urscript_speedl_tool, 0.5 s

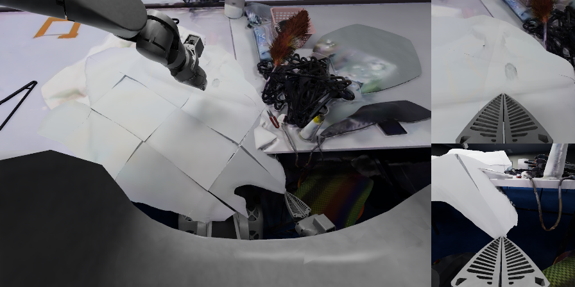R 302 757 181, -32 36 88, 94 1 34, 0. L -54 492 547, 21 85 48, 91 0 -41, 0. Base. Head 0 60. Camera 653, 0 87 50, 100 1 0

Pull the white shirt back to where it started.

speedl(in_tool([-0.074, -0.064, 0.050, -0.01, -0.25, 0.11]), a=5) # right
rq_move(255) # right
speedl(in_tool([0.000, 0.000, 0.000, 0.00, 0.00, 0.00]), a=5) # left
rq_move(255) # left
set_base([0.000, 0.000, 0.000])
set_head([0.00, 0.00])
